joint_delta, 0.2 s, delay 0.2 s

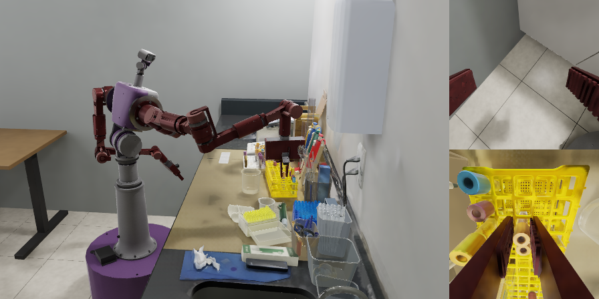R joints 74 6 -39 -71 89 106 108, 392 -808 88, 4 0 -100, -83 55 -4, 15. L joints 76 89 -78 -84 10 47 -15, 514 405 -398, 58 1 -81, -2 -100 -2, 92. Base. Head -42 33. Camera -692 -1941 762, 53 77 -34, 82 -57 0

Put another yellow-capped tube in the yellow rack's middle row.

R497496497496500493501512 B500500500 E500499
